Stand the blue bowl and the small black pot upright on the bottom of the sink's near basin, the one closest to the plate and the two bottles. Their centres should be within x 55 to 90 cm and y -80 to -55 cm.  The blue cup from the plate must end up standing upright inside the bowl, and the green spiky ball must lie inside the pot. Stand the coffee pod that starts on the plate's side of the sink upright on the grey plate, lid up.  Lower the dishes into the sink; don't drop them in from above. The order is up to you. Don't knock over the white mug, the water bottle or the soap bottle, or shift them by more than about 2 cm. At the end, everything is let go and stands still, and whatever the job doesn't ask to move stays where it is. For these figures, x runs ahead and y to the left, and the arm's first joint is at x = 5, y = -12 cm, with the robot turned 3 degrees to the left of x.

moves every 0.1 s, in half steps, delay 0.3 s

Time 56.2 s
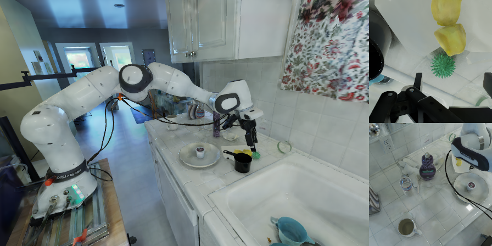C523 R581610412529595485549498587082e446521408

R496500498
hold
hold
hold
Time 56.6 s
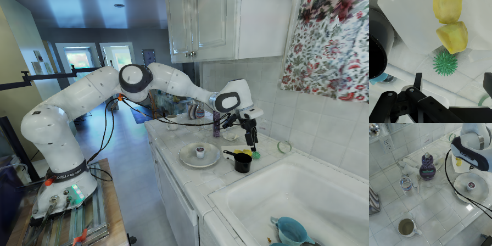C523 R581609411528594483551500586082e446521408

hold
hold
hold
R499506498501500502475
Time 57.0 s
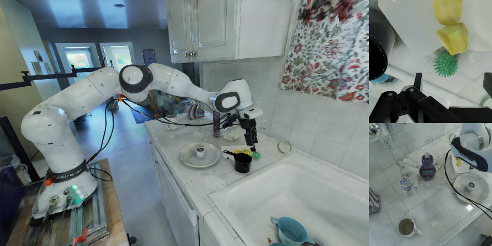C523 R580609411528594483552501586082e446522408

R498516497501500502475
R500524496502500499477
R504528495502500499488
R510540494
R518548491
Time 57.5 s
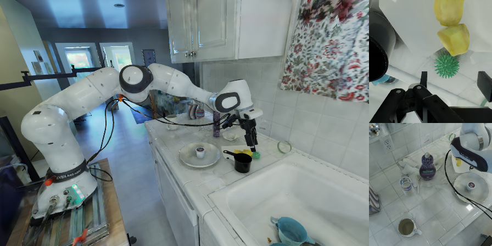C523 R580610411527595482552501586064e446522408

R523546492
R526544495504500495500
R524530501507498496500
R520518506507498496500
